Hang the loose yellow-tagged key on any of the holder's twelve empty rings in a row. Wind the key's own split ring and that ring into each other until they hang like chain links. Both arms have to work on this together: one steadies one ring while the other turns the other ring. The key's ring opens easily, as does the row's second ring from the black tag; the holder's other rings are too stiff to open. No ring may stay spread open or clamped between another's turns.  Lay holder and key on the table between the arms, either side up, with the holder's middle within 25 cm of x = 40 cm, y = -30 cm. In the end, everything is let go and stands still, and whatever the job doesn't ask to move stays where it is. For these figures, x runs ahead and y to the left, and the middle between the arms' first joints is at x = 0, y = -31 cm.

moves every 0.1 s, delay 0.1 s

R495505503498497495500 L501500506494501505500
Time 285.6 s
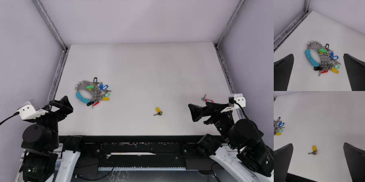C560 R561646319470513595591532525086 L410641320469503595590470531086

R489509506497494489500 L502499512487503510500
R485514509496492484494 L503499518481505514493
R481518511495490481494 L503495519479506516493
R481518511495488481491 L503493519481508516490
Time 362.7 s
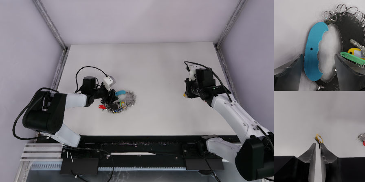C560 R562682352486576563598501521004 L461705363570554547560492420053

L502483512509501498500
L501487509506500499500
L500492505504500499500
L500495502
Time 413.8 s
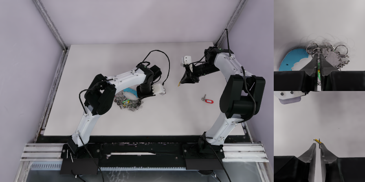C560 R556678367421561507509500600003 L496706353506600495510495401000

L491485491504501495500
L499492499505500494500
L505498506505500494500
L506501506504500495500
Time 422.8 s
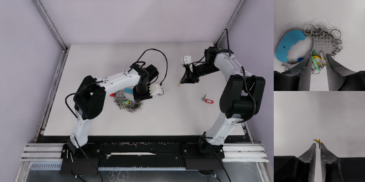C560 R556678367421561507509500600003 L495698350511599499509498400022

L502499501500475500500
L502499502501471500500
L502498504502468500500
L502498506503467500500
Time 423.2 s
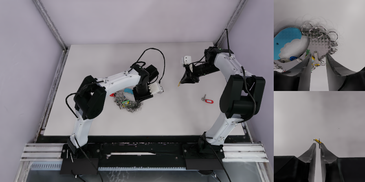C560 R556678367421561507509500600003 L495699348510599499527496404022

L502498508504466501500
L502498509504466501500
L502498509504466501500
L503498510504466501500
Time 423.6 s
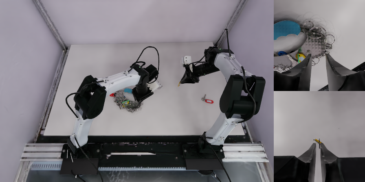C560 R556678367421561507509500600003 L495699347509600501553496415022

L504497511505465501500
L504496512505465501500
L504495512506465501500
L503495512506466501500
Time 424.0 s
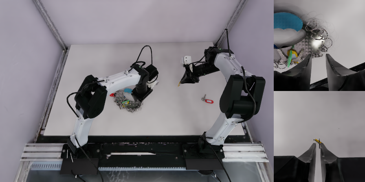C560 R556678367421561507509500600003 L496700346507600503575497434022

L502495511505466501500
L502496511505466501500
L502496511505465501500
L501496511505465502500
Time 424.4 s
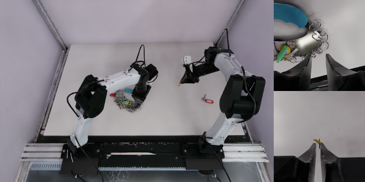C560 R556678367421561507509500600003 L497700346504600506592499461022

L501496511505465502500
L501496511505465502500
L500496510505465503500
L499496509504466503500
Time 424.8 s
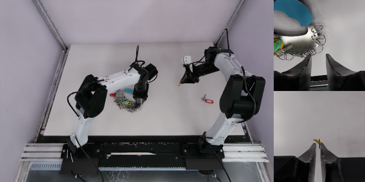C560 R556678367421561507509500600003 L498700346502600508599499486022

L498496509504466503500
L497496509504466504500
L496497509504474504500
L496499509504482504500
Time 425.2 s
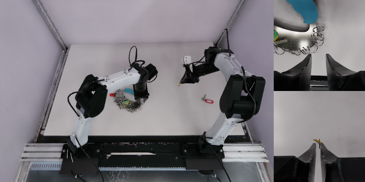C560 R556678367421561507509500600003 L499700346499600508599500514022

L495499508504489503500
L495498508504493503500
L494497508504495503500
L494497508504496503500
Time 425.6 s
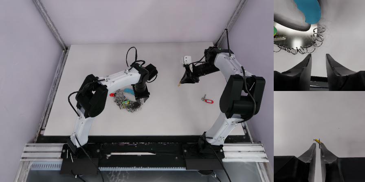C560 R556678367421561507509500600003 L500700346498600508597500523022

L494497507504496504500
L494497507504497504500
L495497506503497503500
L496497505502498502500
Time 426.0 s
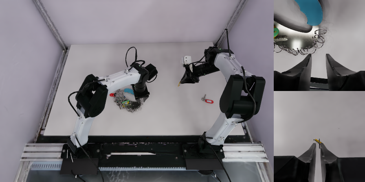C560 R556678367421561507509500600003 L499701347496599510597502525022

L498497503
L499498502
hold
hold
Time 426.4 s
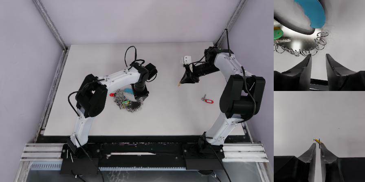C560 R556678367421561507509500600003 L498700348494599511596503527022

hold
hold
L500502499497497499494
L500504499494494498494
L499507498492490497494
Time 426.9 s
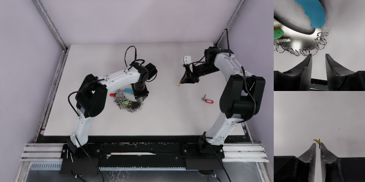C560 R556678367421561507509500600003 L498700349494599511596503528016

L499509496489488496500
L500512494491485496495
L502514492493483497500
L504514492495485497500
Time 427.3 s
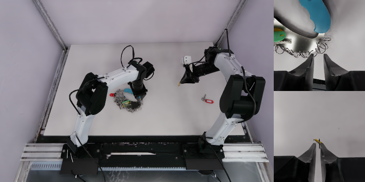C560 R556678367421561507509500600003 L497702350495600505591503541011

L503516491496487498500
L502516492496492498500
L503514493497495498500
L504511495498498498489
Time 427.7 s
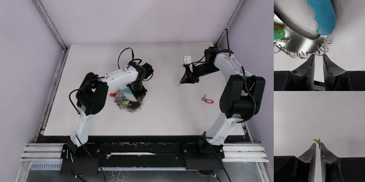C560 R556678367421561507509500600003 L497704349494600503587503549011

L503510494498499498489
L502510494497501498495
L502510493497503498500
L503509493497510498500
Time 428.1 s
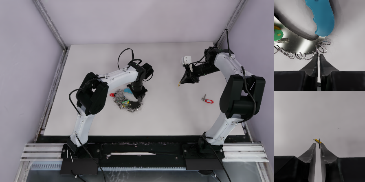C560 R556678367421561507509500600003 L497704349495600504586503550000

L503508494497515499500
L503507495497522499500
L502507496497526500500
L502506496497529500500
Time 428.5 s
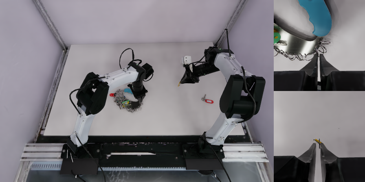C560 R556678367421561507509500600003 L498705349497600503591502541000

L502506495498530501500
L501506495499531501500
L501506495499531501500
L501506495499532502500
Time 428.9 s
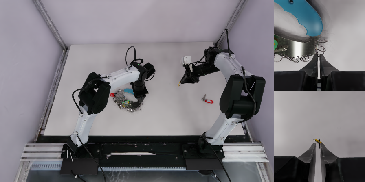C560 R556678367421561507509500600003 L498705349499600502598501519000

L501506495499532502500
L501506494499532502500
L500506494499532502500
L500507494498532502500
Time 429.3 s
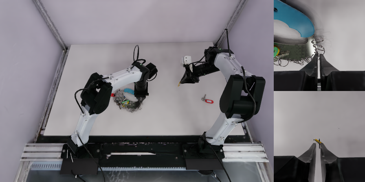C560 R556678367421561507509500600003 L499705349500600503600501493000

L500507494498533502500
L500507494498533502500
L499507494498532501500
L498507494498532502500
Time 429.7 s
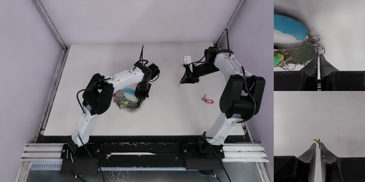C560 R556678367421561507509500600003 L499705349501600503594500467000

L499507494498532502500
L499507494498532502500
L500507494498533502500
L499507494498532502500
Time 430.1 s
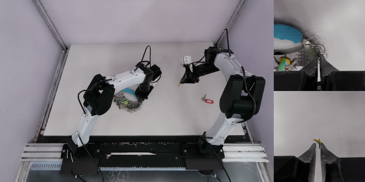C560 R556678367421561507509500600003 L499705349501600503582500443000

L499507494498532501500
L499507494498532501500
L499507493498532501500
L499507492498532501500
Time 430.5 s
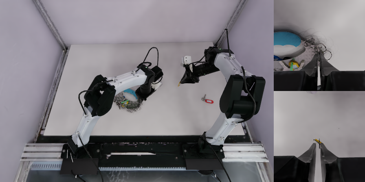C560 R556678367421561507509500600003 L499705349501600502565501424000

L500507491498532501500
L501505492498533500500
L502504493498533500500
L502503493499532499500
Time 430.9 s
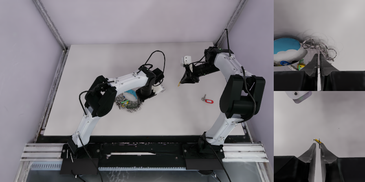C560 R556678367421561507509500600003 L498706349500600501543501410000

L503502493499532499500
L502501492498532498500
L505497494499532497500
L505496495499526496500
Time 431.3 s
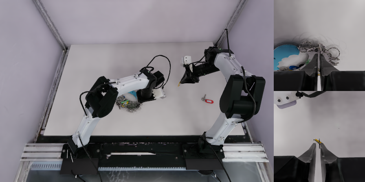C560 R556678367421561507509500600003 L497708348497600499518499402000

L506494495500519496500
L508492495500513495500
L508491494500509495500
L509490494500506495500
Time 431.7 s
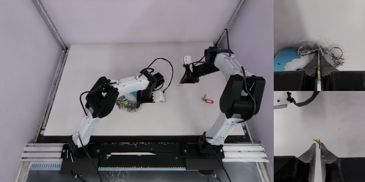C560 R556678367421561507509500600003 L496709349496600498503498400000

L509490494500505495500
L508490495500504495500
L506491496500502496500
L503495498
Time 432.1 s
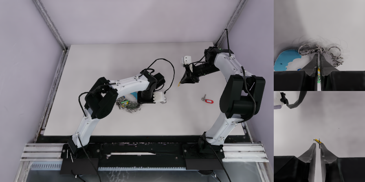C560 R556678367421561507509500600003 L498707348499600499498499400000

hold
L499503500
L499503500
L499503500
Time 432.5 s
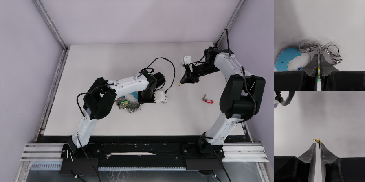C560 R556678367421561507509500600003 L499706347501600499498499400000

L499503500
L499503500
L499503500
L499503500
L499503500
L499503500
L499503500
L499503500
L499503500
L499503500
L499502500
L499502500
L499502500
L499502500
L499499500500500500514
L498495501500500500509
L497487501500500500516
L496479501500500500506
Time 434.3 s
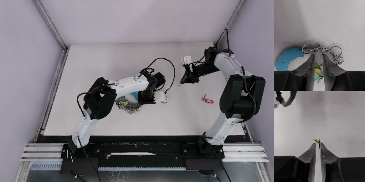C560 R556678367421561507509500600003 L499706347501600498498498400011

L492475503500501496511
L489472505500501492506
L488469507500502487508
L487466509501503484505
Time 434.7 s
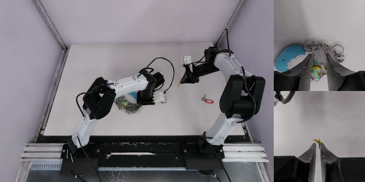C560 R556678367421561507509500600003 L496705347501600496498496400022

L491466512502504481508
L494468512503505480505
L497475511502506479507
L497479512502507477500
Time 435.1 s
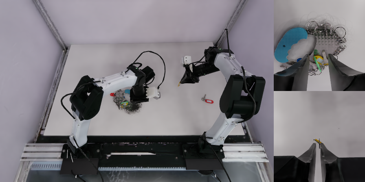C560 R556678367421561507509500600003 L490700348513599494498494400030

L502482510503506481500
L503483511503506481500
L506482511504506482500
L505482509503507482500
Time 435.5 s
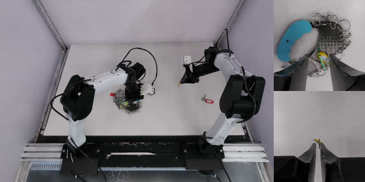C560 R556678367421561507509500600003 L488700351527596492496493400033

L503481509503506482507
L502480511504506481507
L502480511504505481505
L504480508504505484500
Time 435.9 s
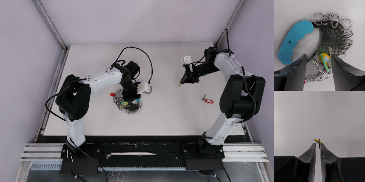C560 R556678367421561507509500600003 L486700352536593490494492401040

L507481507505505487500
L508481505505505490500
L507482503505504492500
L507482503505503493500
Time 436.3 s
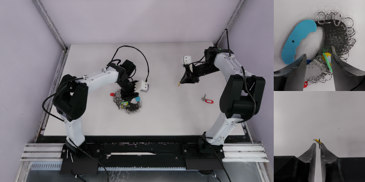C560 R556678367421561507509500600003 L486699353542590490492492401040

L506482503505503493500
L505484503504502494500
L504490502503502496500
L502497500
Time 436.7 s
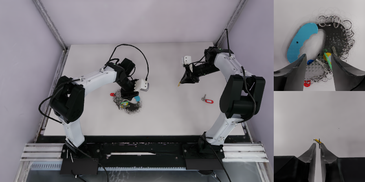C560 R556678367421561507509500600003 L487695354547588492489497401040

L500503500
L499504500
L499504500
L499504499
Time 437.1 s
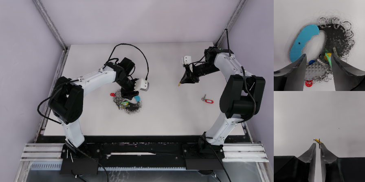C560 R556678367421561507509500600003 L488694354548588492488498401040

L499503499
L499503500
L499503500
L499503500
L500502500
L499502500
L499502500
L499502500
L500502500
L500502500
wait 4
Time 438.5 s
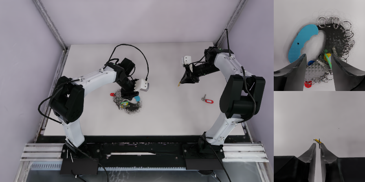C560 R556678367421561507509500600003 L488695354547588492488497401040

L498499504499501496500
L496498508498502492500
L495498510497504487500
L496498511497505484500
L499497509497507483500
L502496507498508482500
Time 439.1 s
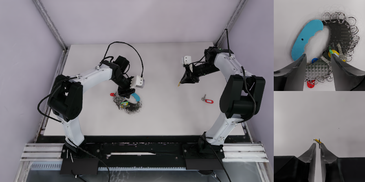C560 R556678367421561507509500600003 L484695358554583490489495401040

L503496506498509481506
L503494508498509480506
L503493508498509480506
L503491509498509480500
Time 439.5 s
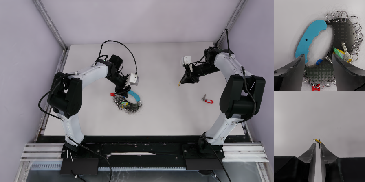C560 R556678367421561507509500600003 L483696361565574485484494402046

L506490508498508480500
L509491505498508479500
L510494502496508480500
L511495501496508480500
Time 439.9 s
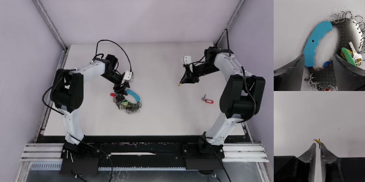C560 R556678367421561507509500600003 L483698364575563480478495403047

L510495502495508480500
L509494502495507479500
L508493502495507479500
L508493501495506479500
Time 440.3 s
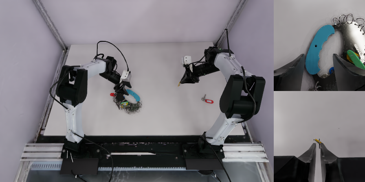C560 R556678367421561507509500600003 L484701366582551472471495404047

L510493498495505482500
L511493495496504485500
L511492493496503488500
L510492495497502489500
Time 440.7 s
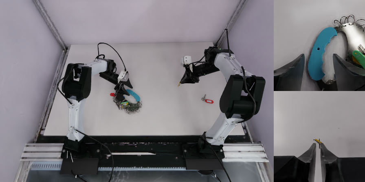C560 R556678367421561507509500600003 L486703367586539467466495406047

L508491497497501491500
L508493497497500493500
L508494497497500494500
L508494497498500495500
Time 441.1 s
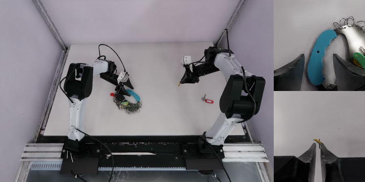C560 R556678367421561507509500600003 L487704366587535465464496407047

L508495497498500496500
L507495497498500496500
L507494497498500496500
L507494496498500496500
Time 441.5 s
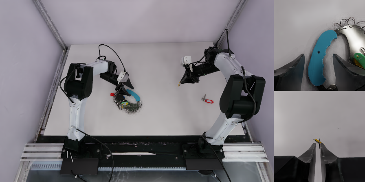C560 R556678367421561507509500600003 L487704367587534466465497407047

L507494496498500496500
L507494496498500496500
L506495496497500497500
L504496496498500498500
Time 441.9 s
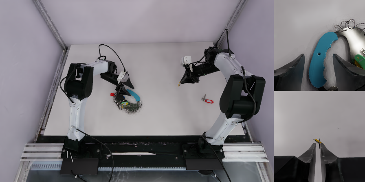C560 R556678367421561507509500600003 L488704366588532466465497407047

L502498497
hold
hold
L499501498
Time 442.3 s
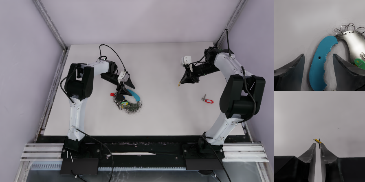C560 R556678367421561507509500600003 L489703366589530465464497407047

hold
hold
hold
hold
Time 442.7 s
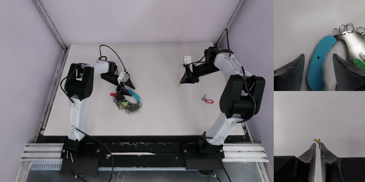C560 R556678367421561507509500600003 L489703366589530465465496407047

hold
R495501499500498499498 L499505502
R490502497500497499498 L499511503
R485504496500496498498 L500516502
R483505495500495498498 L501521502
R484506495500496497498 L501520502501500500496
R485507494500496497498 L501517502
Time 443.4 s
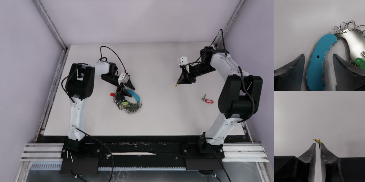C560 R551679366421561503504500600003 L489706365589530465465495407047

R486507494500497496498 L501512502501500500486
R486507495500497496498 L501508502501500500489
R486506495501497496498 L500507502501500500481
R486505496501497496498 L500506500500500500488
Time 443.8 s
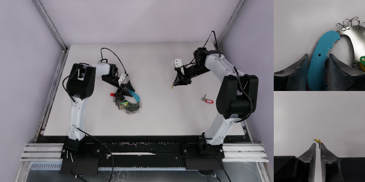C560 R545681364422562498498501600003 L489708366589530465465496406033

R486505495501497496498 L500506500500501500477
R486504496501497496498 L500506500500501500482
R487504496501496497498 L500506500500501500473
R487504496502496497498 L499506500500501501473
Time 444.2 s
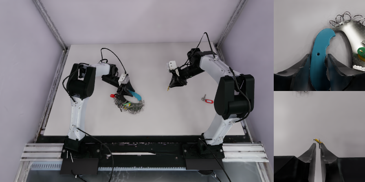C560 R539682362423564493493502600003 L490708366589529466465496406028

R487505496501497497498 L499505501501501502473
R486506496501497496498 L498505501
R486507495501497496498 L497504503502499502490
R486508496501497496498 L495503505502497502490
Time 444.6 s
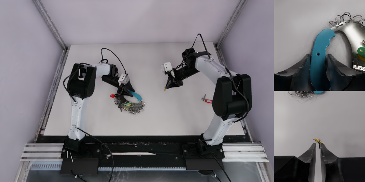C560 R535682361424564491488501599003 L490709366589528465465495406028

R486508496501497496498 L493502507502495502490
R487508497501497496498 L491501509503493502490
R486509497500497496498 L489499512504493502490
R486510497500497496498 L489499514505492504490
